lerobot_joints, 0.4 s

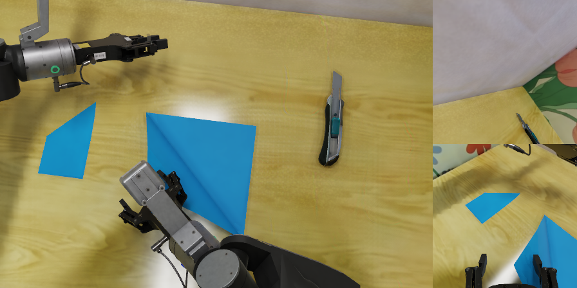R joints 21 18 -72 -116 57 45 -47, 294 158 102, 49 57 -66, 73 -69 -5, 67. L joints -40 46 54 -59 -78 28 -51, 543 177 127, 40 -87 -28, -53 -47 71, 35. Camera 163 26 981, 25 3 -97, 12 -99 0
{"right_j1.pos": 20.6, "right_j2.pos": 17.5, "right_j3.pos": -72.0, "right_j4.pos": -115.6, "right_j5.pos": 57.0, "right_j6.pos": 45.0, "right_j7.pos": -46.7, "right_grip.pos": 96, "left_j1.pos": -40.2, "left_j2.pos": 45.9, "left_j3.pos": 54.2, "left_j4.pos": -58.6, "left_j5.pos": -78.0, "left_j6.pos": 27.9, "left_j7.pos": -51.4, "left_grip.pos": 49}

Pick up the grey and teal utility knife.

{"right_j1.pos": 19.8, "right_j2.pos": 14.7, "right_j3.pos": -73.2, "right_j4.pos": -111.4, "right_j5.pos": 57.4, "right_j6.pos": 44.3, "right_j7.pos": -46.4, "right_grip.pos": 96, "left_j1.pos": -40.2, "left_j2.pos": 45.9, "left_j3.pos": 54.2, "left_j4.pos": -58.6, "left_j5.pos": -78.0, "left_j6.pos": 27.9, "left_j7.pos": -51.4, "left_grip.pos": 51}
